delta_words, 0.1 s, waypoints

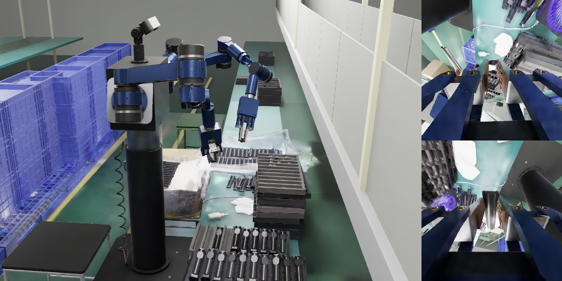R 6 701 1704, 6 89 44, -97 16 -19, 20. L 139 663 1850, -19 82 -54, 96 28 9, 13. Camera 928, 0 34 94, 100 0 0

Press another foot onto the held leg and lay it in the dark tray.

R right 0 tipaway 0 close 20 L left 70 away 65 tipaway 2 ccw 5 tipleft 8 close 6
